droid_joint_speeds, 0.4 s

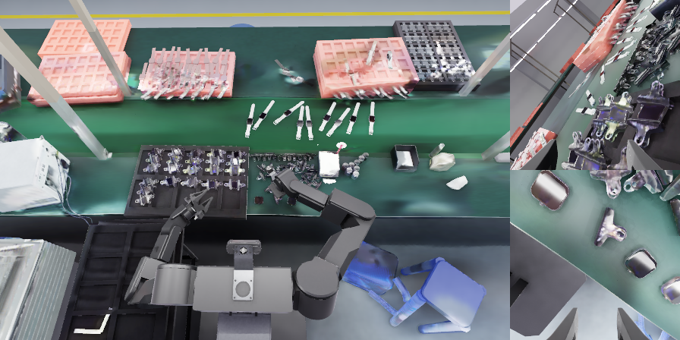R joints -59 34 73 -101 -64 -25 90, 434 -127 159, 6 5 -100, 62 -79 0, 26. L joints 1 -33 -13 94 -22 -16 29, 426 202 139, 71 -71 5, -42 -47 -77, 45. Camera -86 -47 1352, 47 3 -88, 2 -100 -2

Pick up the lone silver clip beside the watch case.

[-0.18, -0.14, 0.35, 0.05, -0.29, -1.15, -0.13, 0.73, 0.20, -0.13, -0.21, -0.13, -0.43, 0.17, 0.49, 0.55]
